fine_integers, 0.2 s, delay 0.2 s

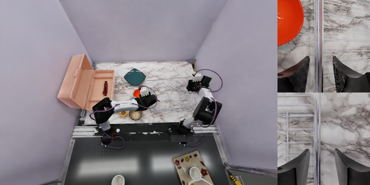R 366 -427 98, 75 8 -66, 11 -99 0, 41. L 247 -45 96, 78 -18 -60, 9 -92 39, 41. Camera -167 41 950, 49 0 -87, -1 -100 0
36613,-42750,9793,-28122,-1523,-12811,4137,24747,-4498,9586,25326,3595,11930,4123

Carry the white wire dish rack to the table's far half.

36613,-42750,9793,-28112,-1472,-12804,3008,24846,-4497,9785,25317,3595,11941,3002
